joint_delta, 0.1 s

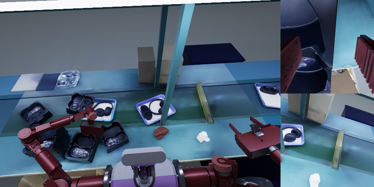R joints 141 19 -40 -115 123 107 25, 180 -479 589, 92 3 -38, 14 -96 26, 92. L joints -12 44 17 -110 -109 92 -48, 368 360 101, -32 7 -94, -22 -98 0, 45. Camera -128 17 1215, 65 -4 -76, -7 -100 -1

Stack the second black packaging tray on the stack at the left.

L529501487502520498497499
